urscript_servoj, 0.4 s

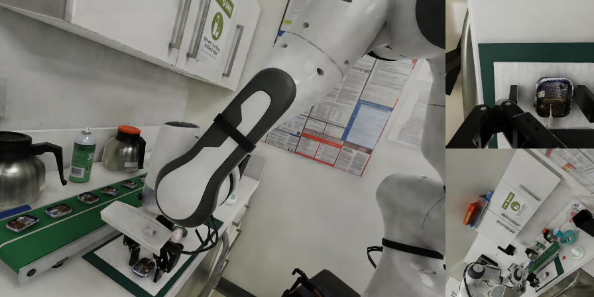R joints 56 22 -16 -138 15 158 90, 386 303 12, -1 0 -100, 90 44 -1, 67. Camera 35 532 432, 69 -69 -23, -63 -72 29
servoj([0.9753, 0.3869, -0.2768, -2.4052, 0.2610, 2.7605, 1.5656])
rq_move(61)

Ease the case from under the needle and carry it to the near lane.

servoj([0.9738, 0.3866, -0.2861, -2.3876, 0.2558, 2.7425, 1.5614])
rq_move(90)
